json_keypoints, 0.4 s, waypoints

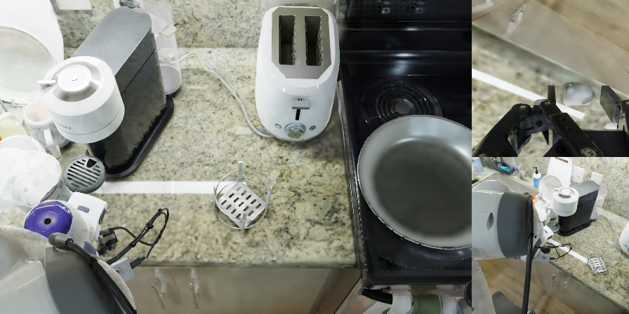R 499 240 19, 17 7 -98, -41 91 0, 52. Camera 138 -52 1047, 50 -2 -87, -3 -100 0
{"arm": {"points": [478.0, 231.2, 136.6, 513.5, 207.4, 18.8, 483.8, 272.7, 18.6]}}

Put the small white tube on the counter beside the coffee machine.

{"arm": {"points": [477.3, 231.2, 136.4, 503.8, 232.3, 19.0, 495.3, 250.5, 18.9]}}
